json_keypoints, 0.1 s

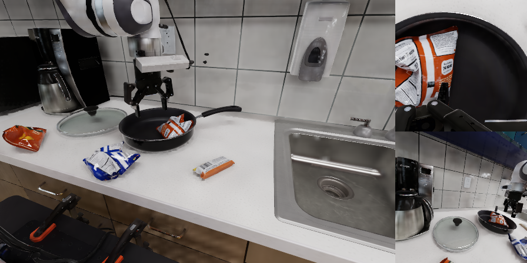R 490 6 124, -2 1 -100, -86 51 2, 88. Camera 9 -328 361, 83 31 -47, 35 -94 0
{"arm": {"points": [491.7, 5.4, 244.0, 536.1, -21.3, 123.1, 443.4, 33.3, 124.9]}}

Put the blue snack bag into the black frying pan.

{"arm": {"points": [439.3, 25.3, 249.2, 487.1, 0.5, 129.3, 391.8, 50.2, 129.2]}}
